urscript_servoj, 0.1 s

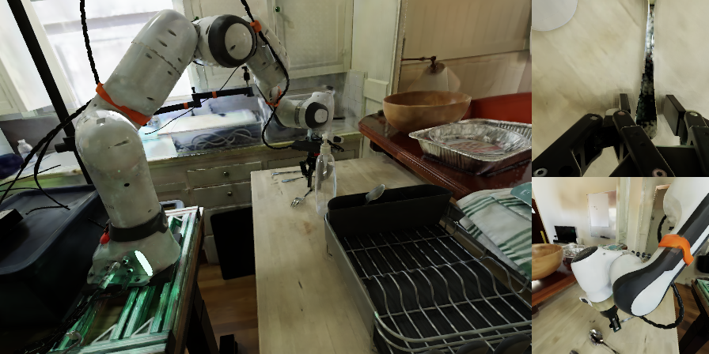R joints 29 46 4 -94 -9 126 -9, 527 319 13, -17 -19 -97, -74 68 0, 35. Camera 288 -562 514, 5 90 -44, 99 -11 -10
servoj([0.4993, 0.8085, 0.0742, -1.6354, -0.1630, 2.2020, -0.1619])
rq_move(149)

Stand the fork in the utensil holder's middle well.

servoj([0.5010, 0.8092, 0.0736, -1.6378, -0.1647, 2.2003, -0.1602])
rq_move(159)
